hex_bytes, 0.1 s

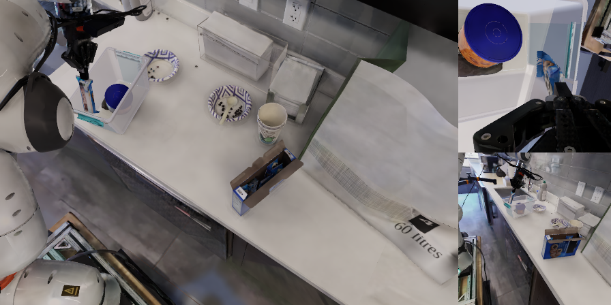R -417 748 633, -12 90 -43, -28 -44 -85, 1. Camera 949, 1 89 45, 100 -1 0

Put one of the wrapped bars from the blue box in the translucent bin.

8007DA8497F67FE7FDFF4
